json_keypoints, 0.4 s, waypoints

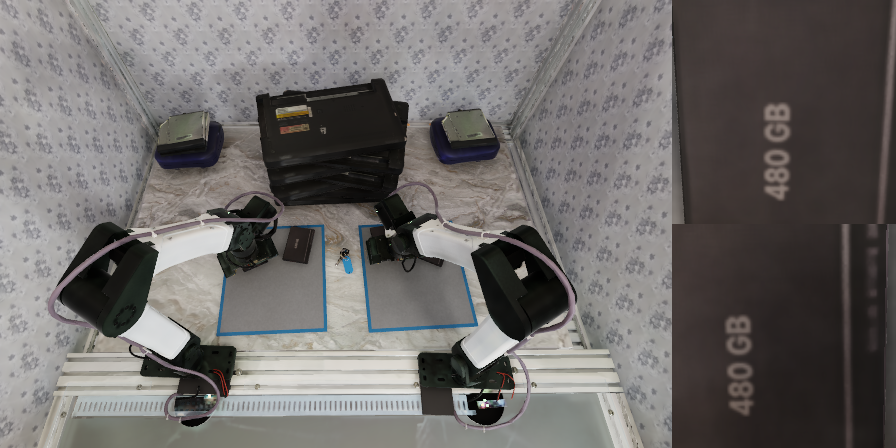R 285 -156 16, 31 6 -95, 21 -98 0, 81. L 247 205 19, 19 12 -98, 49 -87 -1, 80. Camera -121 -32 853, 50 2 -87, 3 -100 -1
{"right": {"points": [247.7, -163.8, 130.0, 273.8, -106.8, 15.9, 295.4, -205.3, 16.2]}, "left": {"points": [224.5, 191.1, 135.7, 271.5, 161.5, 18.2, 222.5, 248.6, 19.2]}}

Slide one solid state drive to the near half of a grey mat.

{"right": {"points": [248.4, -162.9, 130.3, 274.9, -111.4, 15.6, 294.4, -201.2, 16.6]}, "left": {"points": [224.3, 191.2, 136.3, 268.8, 165.8, 18.8, 224.4, 244.7, 19.8]}}
